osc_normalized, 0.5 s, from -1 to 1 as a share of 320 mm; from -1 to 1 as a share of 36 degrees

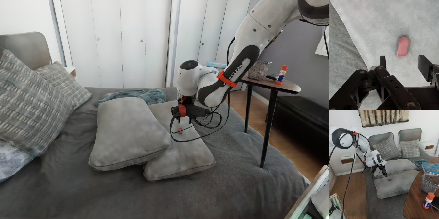R 628 70 -218, 22 -27 -94, 62 78 -8, 52. Camera 66 637 239, 71 -54 -45, -58 -81 6

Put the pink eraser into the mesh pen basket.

[0.009, 0.005, -0.046, 0.002, -0.004, 0.005, -0.18]
